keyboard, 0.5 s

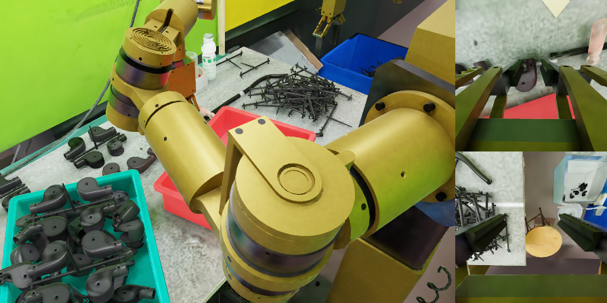R 336 588 1156, 0 100 -2, 64 1 77, 91. L -122 647 786, -1 100 8, 75 -4 67, 33. Camera 670, 0 67 74, 100 -1 0

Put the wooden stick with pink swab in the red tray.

L> a4 r28 s1
